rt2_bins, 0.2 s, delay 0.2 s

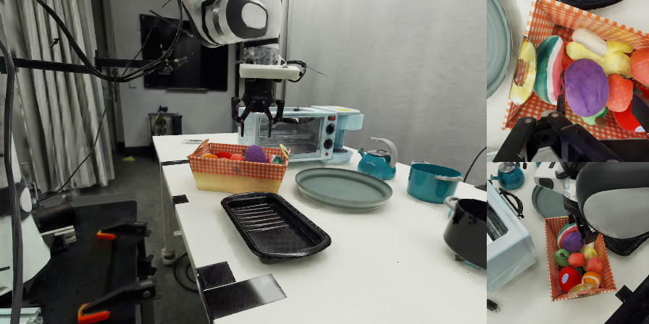R 513 182 155, -2 0 -100, -96 28 2, 70. Camera 218 -437 282, 37 88 -29, 92 -38 3

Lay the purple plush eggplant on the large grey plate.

0 128 128 128 128 128 129 52
